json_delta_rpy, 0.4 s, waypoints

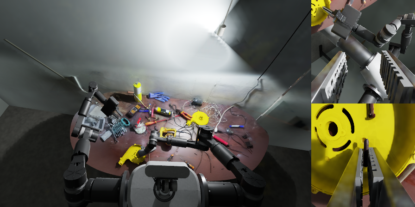R 321 137 51, 3 27 -96, 50 -84 -22, 5. L 522 315 319, -59 -74 -31, 35 -58 74, 32. Camera -97 49 1439, 55 0 -83, 3 -100 2

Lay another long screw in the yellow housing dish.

{"right": {"position": {"x": -1.7, "y": -0.3, "z": -4.8}, "rotation": {"roll": -0.2, "pitch": 0.1, "yaw": 0.0}, "grip": 0.04}, "left": {"position": {"x": 0.0, "y": 0.2, "z": 0.0}, "grip": 0.39}}
